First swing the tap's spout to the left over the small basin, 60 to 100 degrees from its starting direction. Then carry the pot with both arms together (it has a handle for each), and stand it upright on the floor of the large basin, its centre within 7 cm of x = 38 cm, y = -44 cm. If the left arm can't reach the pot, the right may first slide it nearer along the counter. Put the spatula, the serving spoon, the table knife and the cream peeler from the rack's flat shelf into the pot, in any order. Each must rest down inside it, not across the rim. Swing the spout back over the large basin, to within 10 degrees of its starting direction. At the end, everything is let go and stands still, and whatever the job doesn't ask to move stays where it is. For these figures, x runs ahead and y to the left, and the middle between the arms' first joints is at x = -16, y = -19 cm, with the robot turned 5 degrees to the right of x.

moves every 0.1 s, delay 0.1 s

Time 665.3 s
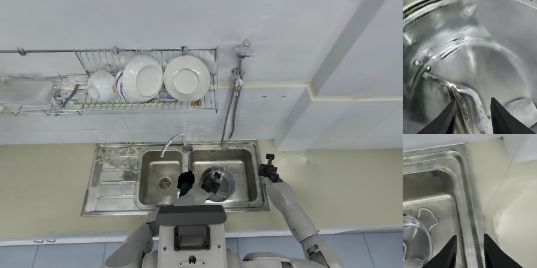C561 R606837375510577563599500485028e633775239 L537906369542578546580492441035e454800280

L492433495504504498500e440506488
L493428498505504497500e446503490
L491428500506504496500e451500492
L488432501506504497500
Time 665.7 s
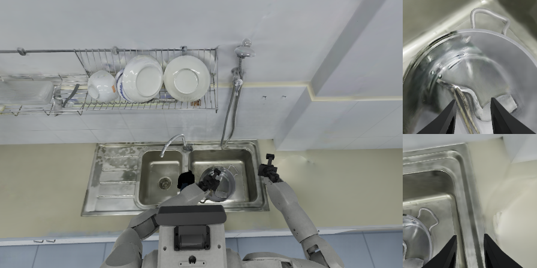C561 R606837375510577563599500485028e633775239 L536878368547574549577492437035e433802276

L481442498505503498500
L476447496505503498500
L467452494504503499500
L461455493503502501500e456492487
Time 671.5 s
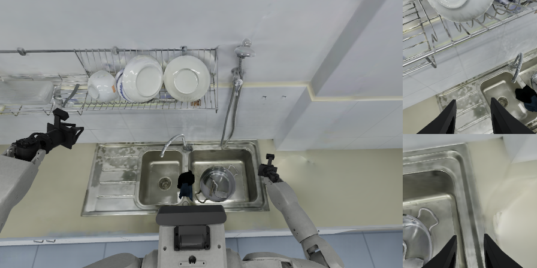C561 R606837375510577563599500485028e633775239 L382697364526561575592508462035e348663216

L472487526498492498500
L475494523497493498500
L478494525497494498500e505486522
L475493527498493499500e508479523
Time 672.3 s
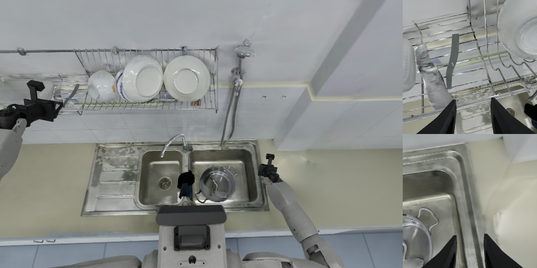C561 R606837375510577563599500485028e633775239 L364687383515563577598502480035e350657233

L484514539494495500500e517477545
L489519541493496500500e520476549
L494521541492497500500e521478550
L497518535494498501500e520481543
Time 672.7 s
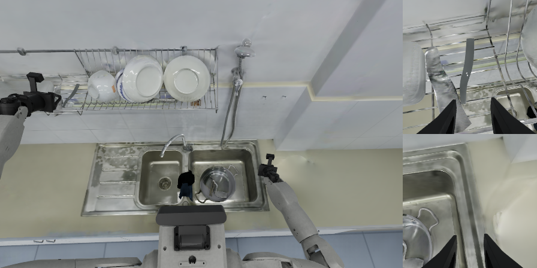C561 R606837375510577563599500485028e633775239 L359690393511567574599500485035e353652244

L498519529494498501500e518485538
L500519523495498501500e515489532
L501516516496499501500
L501511510497500501500
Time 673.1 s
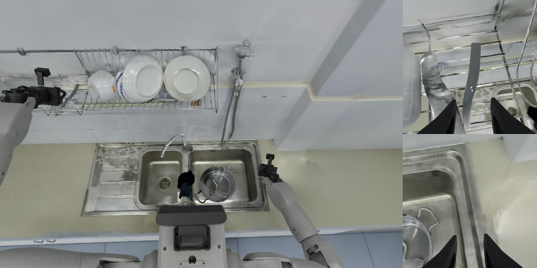C561 R606837375510577563599500485028e633775239 L358698402509572569599500488035e358647256

L501505507
L501502506499499501500
L502501506
L502502506
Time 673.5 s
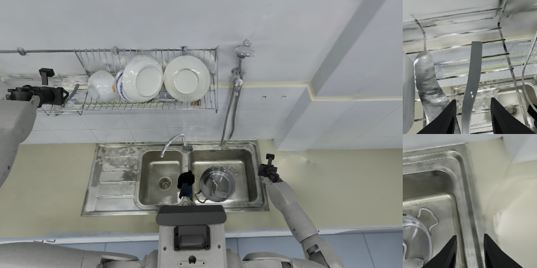C561 R606837375510577563599500485028e633775239 L358701404509573567599499488035e359647260

L501503506499500501500
L500502505e506495507
L500498503
L501495502
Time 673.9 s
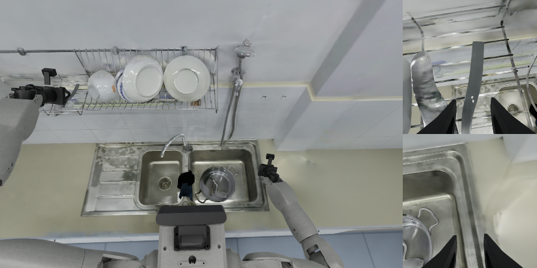C561 R606837375510577563599500485028e633775239 L358703406508574566599500488035e360646263

L500496501
L500496501
L500496501
L500497501
L500498501
hold
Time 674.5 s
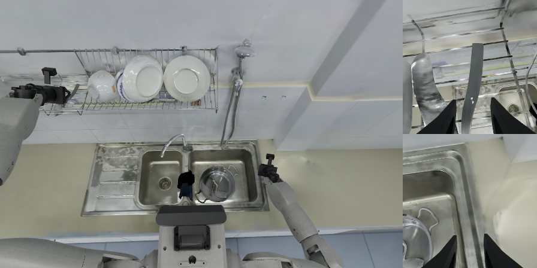C561 R606837375510577563599500485028e633775239 L358702406508574567599500488035e361646264

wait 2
L502507505496499500500
L503516510493498501500
L503524514494499501500
L503527514
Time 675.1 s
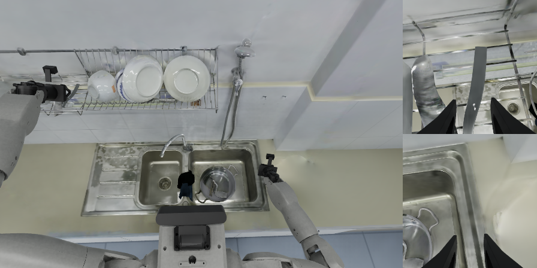C561 R606837375510577563599500485028e633775239 L358704409506577564599500490035e363645267

L501524510
L498519508
L499510505500499500465
L500503502500500500465
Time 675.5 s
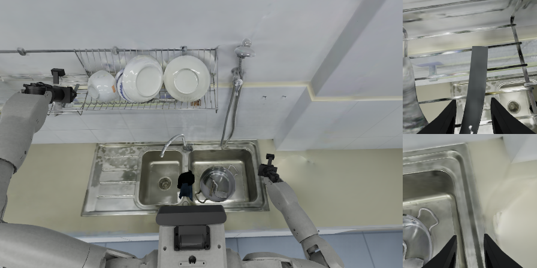C561 R606837375510577563599500485028e633775239 L359712413507578562599499490028e364647273

L501501500500500500480
L500500500500500501483
L500500500500500501483
L501500500500500500482e497504499
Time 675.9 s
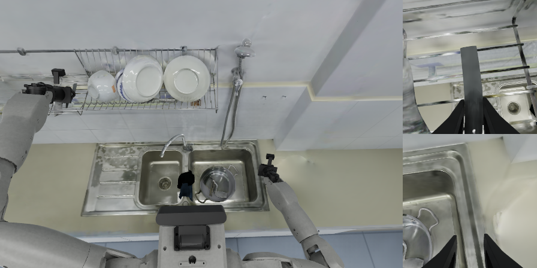C561 R606837375510577563599500485028e633775239 L359713413507578562599499490019e364648274

L501491500e498501498
L501483499
L497473497501500500490
L497462496503500500490
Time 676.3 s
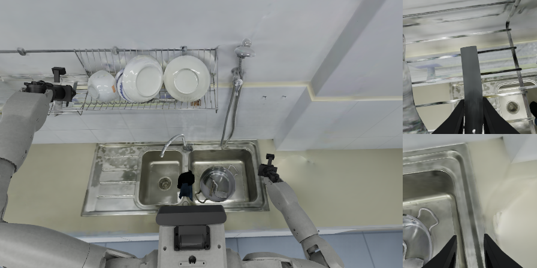C561 R606837375510577563599500485028e633775239 L360710413507579562599499489019e364647273

L498451495505501500490
L500448494505501500490
L498467496503500501490
L498486498
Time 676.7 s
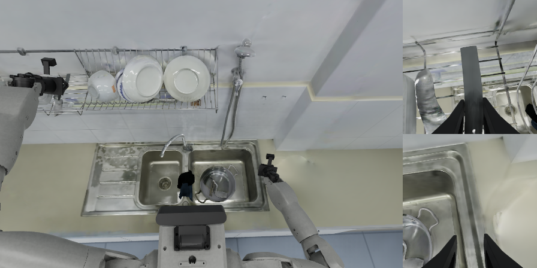C561 R606837375510577563599500485028e633775239 L360693411508575566599499488019e364644268

L499498499
L498504499
L499504499
L498504499
L499503499
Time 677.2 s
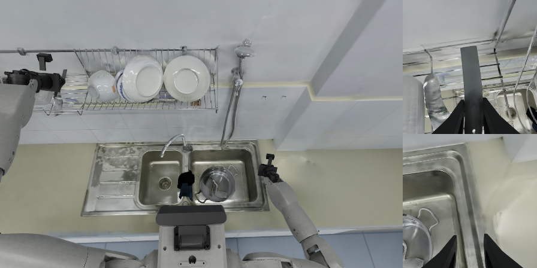C561 R606837375510577563599500485028e633775239 L359690411508574567599500489019e365643267

hold
hold
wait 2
L504498486502503502490
L508496472505505504490
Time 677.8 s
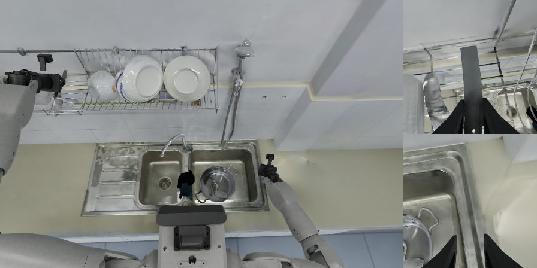C561 R606837375510577563599500485028e633775239 L360692410507575566599502487019e364643264

L510491464507506503490
L511484464508506503490
L512484462509507504490e489498452
L515487461508507504490e491500452
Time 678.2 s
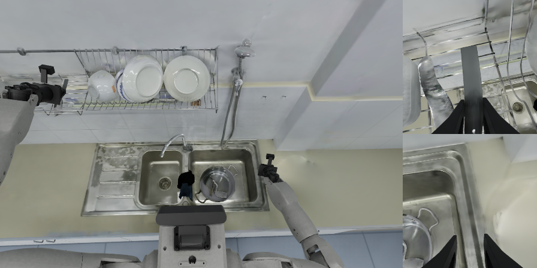C561 R606837375510577563599500485028e633775239 L362691399508572569598507481019e360643253

L517494459508507504490e488506451
L520496459509508503490e486513450
L521498458509508502490e485517452
L522502460508509499490e485521454
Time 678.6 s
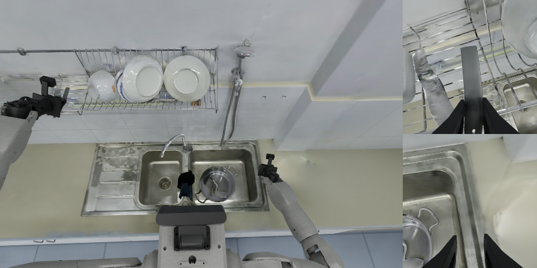C561 R606837375510577563599500485028e633775239 L367692386509568573596513475019e357645239

L519501470506507498490e488518465
L521503470506507497490e489519467
L522504470506508496490
L522507470506508496490
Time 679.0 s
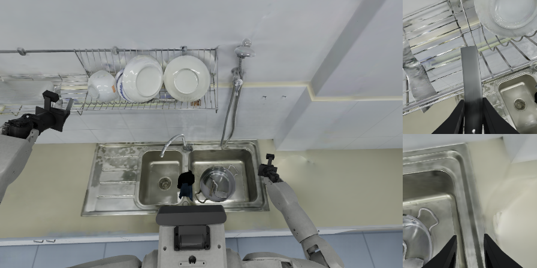C561 R606837375510577563599500485028e633775239 L373696374518563576594513467019e353651225

L522508471506507496490
L523509473505507496490
L523510476505507496490e496515477
L520513478505507496490e496514479
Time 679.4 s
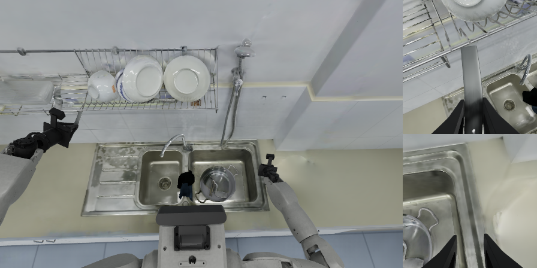C561 R606837375510577563599500485028e633775239 L381703363528557577591510460019e352656215

L520514480505507496490
L521518483504505497490
L520521485503503497490
L520523487503502497490
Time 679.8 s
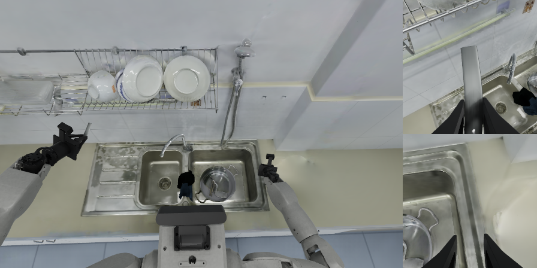C561 R606837375510577563599500485028e633775239 L388711356536553577588508454019e351659210

L518525490503502498490
L518526493502502498490
L518528495502502497490
L518530496502502497490
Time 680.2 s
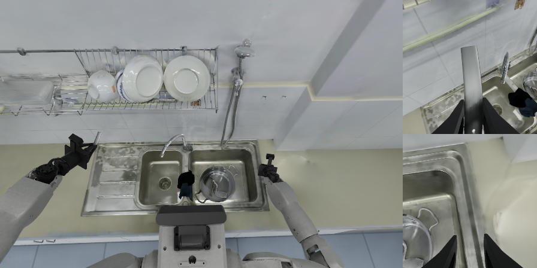C561 R606837375510577563599500485028e633775239 L395722352538549578588507452019e350662209

L519532496501502497490
L519532496501501497490
L519532496501501497490
L520533496501502497490
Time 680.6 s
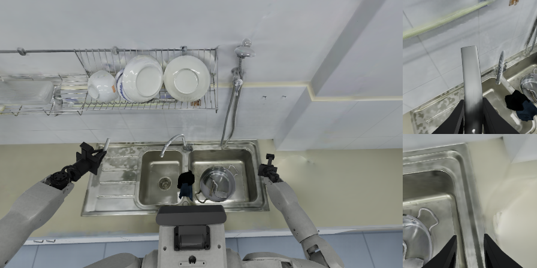C561 R606837375510577563599500485028e633775239 L402736351541546579587506451019e347668214

L519532496501502497490
L520532496501502497490
L521532497501502497490
L521531497501502497490
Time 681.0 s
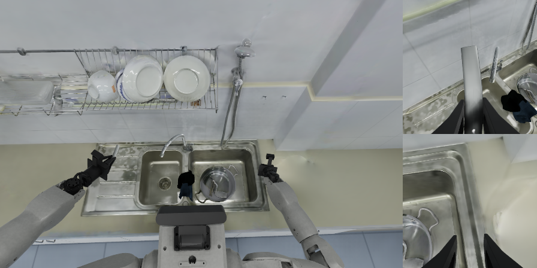C561 R606837375510577563599500485028e633775239 L408747349543544578586505450019e344675218

L522532497501502496490
L523531497501502496490
L523530498501501497490
L524530498501501497490
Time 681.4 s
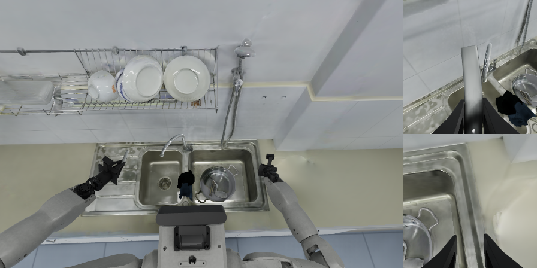C561 R606837375510577563599500485028e633775239 L415759349546541578585503448019e340685225

L526529498501502496490
L526529498501502496490
L526528500499502499490
L526528501498502501490
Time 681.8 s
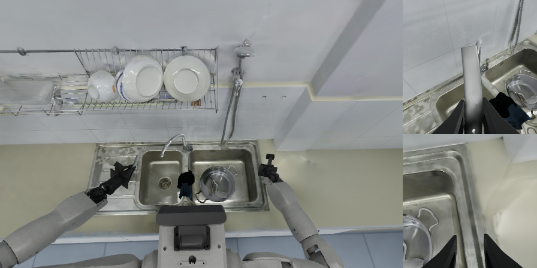C561 R606837375510577563599500485028e633775239 L425771348550539577584501445019e338699231

L525527502498502502490
L527525502498502501490
L528525503497502502490
L528524503497502502490
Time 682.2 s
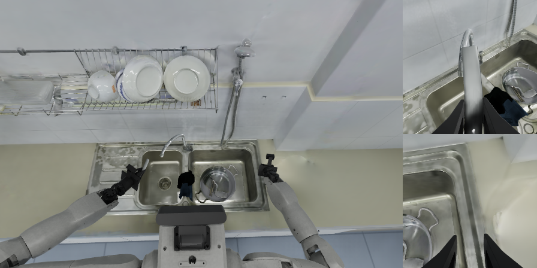C561 R606837375510577563599500485028e633775239 L435782348550544574582502443019e339714236

L530523503498502502490
L530523504498502502490
L530523503497502501490
L531522504497502501490
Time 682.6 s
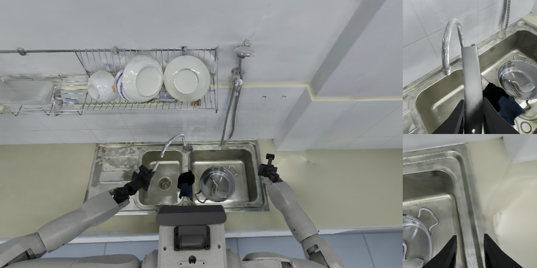C561 R606837375510577563599500485028e633775239 L447793349551550570580503440019e342732242

L531521505498502502490
L532520505498502502490
L533518506498503502490
L532517507498503502490
